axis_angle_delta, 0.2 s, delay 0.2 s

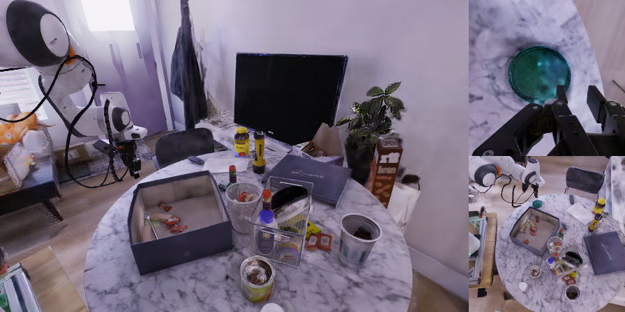R 489 455 77, 0 -1 -100, 1 100 -1, 29. Camera 140 -434 571, 67 59 -45, 65 -76 -4

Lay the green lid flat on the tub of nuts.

position: 0.3 0.2 -2.1; rotation: 0.82 -0.22 0.53 0.4
